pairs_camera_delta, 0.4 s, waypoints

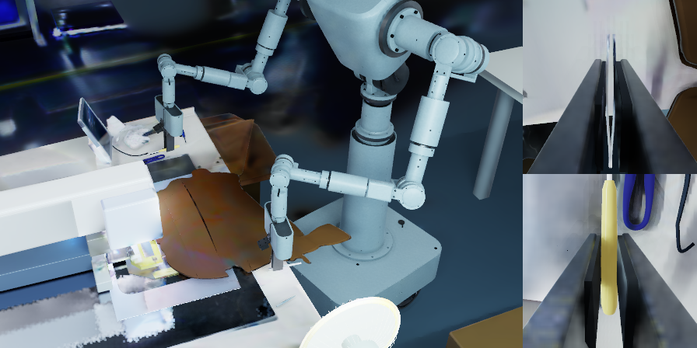R -336 -100 2370, -8 81 59, -53 -53 66, 9. L 46 263 1875, -1 81 58, -24 -57 79, 5. Base. Head -15 53. Camera 1367, 0 -81 -59

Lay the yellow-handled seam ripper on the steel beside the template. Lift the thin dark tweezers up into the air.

R: position x=+19 y=+18 z=-17 rotation rx=-0.5 ry=+10.1 rz=+2.3 grip=-9 | L: position x=+0 y=+0 z=+0 rotation rx=+0.0 ry=+0.0 rz=-0.1 grip=-5 | base forward=+0 left=+0 turn_left=+0.0
